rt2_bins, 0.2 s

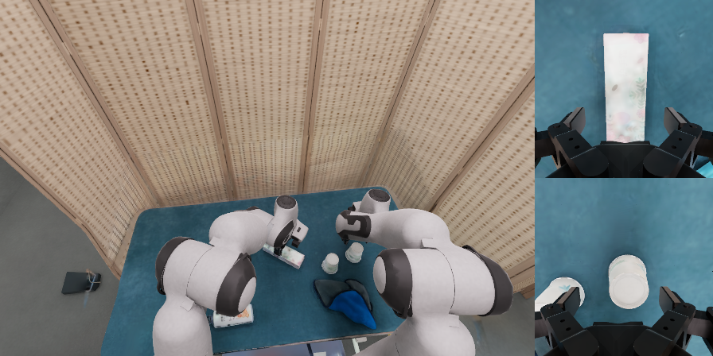R 463 -338 119, -1 1 -100, 0 -100 -1, 85. L 479 -28 96, 0 0 -100, -83 56 -1, 85. Camera -45 49 1141, 66 -2 -75, -6 -100 -3

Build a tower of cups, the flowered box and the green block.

0 126 124 128 128 128 128 0 128 128 128 128 128 128 0
